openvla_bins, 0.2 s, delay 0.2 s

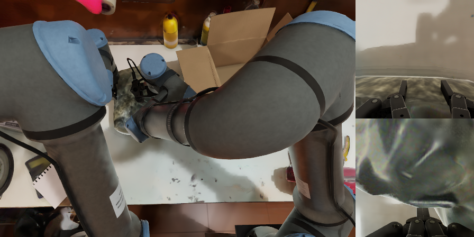R -59 -80 951, 4 23 97, -25 -94 23, 1. L -259 -105 969, -2 44 90, -4 -90 44, 45. Camera 908, 2 -44 -90

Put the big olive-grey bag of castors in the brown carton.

128 127 125 128 128 128 2 128 127 126 128 128 128 133
